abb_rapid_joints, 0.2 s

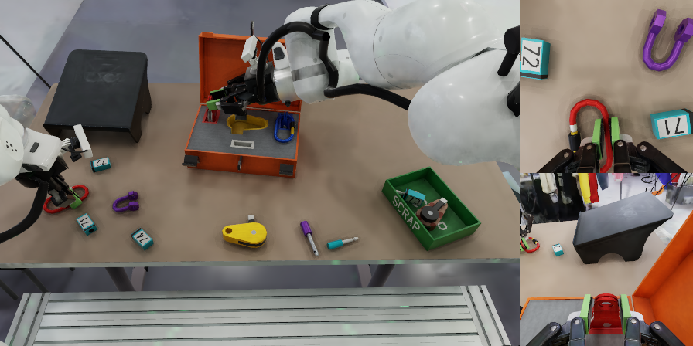R joints 33 37 -6 -92 98 128 -120, 635 97 109, 12 93 -36, 99 -14 -2, 30. L joints -12 -13 15 -161 -23 156 80, 406 400 15, 15 -21 -97, -82 -57 0, 7. Camera -135 12 713, 66 -3 -75, -2 -100 2
T_ROB_R: MoveAbsJ [32.7,36.9,-6.3,-92.5,98.2,127.7,-119.9], vmax, fine, tool0;
T_ROB_R: g_MoveTo 30.4;
T_ROB_L: MoveAbsJ [-12.1,-12.7,14.8,-160.6,-22.9,156.0,79.8], vmax, fine, tool0;
T_ROB_L: g_MoveTo 7.4;

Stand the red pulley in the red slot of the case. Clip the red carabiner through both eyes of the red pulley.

T_ROB_R: MoveAbsJ [32.4,38.0,-6.0,-92.1,98.8,127.7,-121.0], vmax, fine, tool0;
T_ROB_R: g_MoveTo 0.0;
T_ROB_L: g_MoveTo 0.3;
